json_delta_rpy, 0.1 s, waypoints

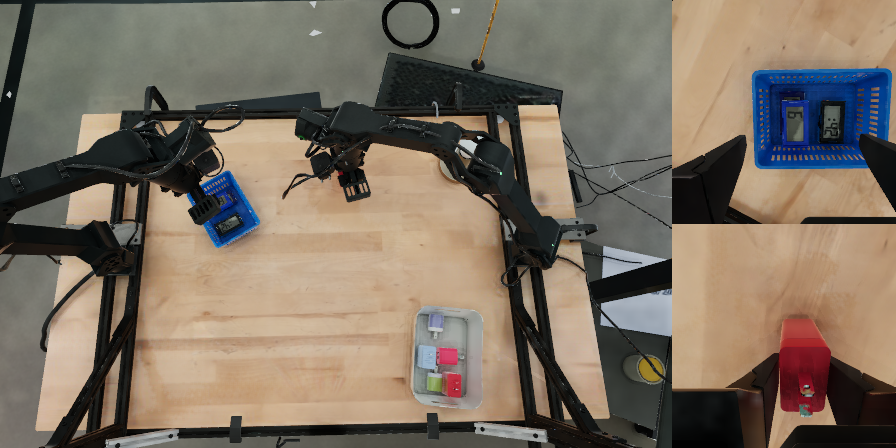R 194 -59 43, -1 -3 -100, 97 25 -1, 27. L 129 248 131, 11 -21 -97, -86 -52 1, 79. Camera -185 -17 996, 26 -1 -97, -2 -100 1

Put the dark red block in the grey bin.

{"right": {"position": {"x": -0.2, "y": -0.4, "z": 2.1}, "rotation": {"roll": 0.3, "pitch": -0.2, "yaw": -0.2}, "grip": 0.00}, "left": {"position": {"x": 0.0, "y": 0.0, "z": 0.1}, "rotation": {"roll": -0.3, "pitch": 0.2, "yaw": -0.2}, "grip": 1.00}}
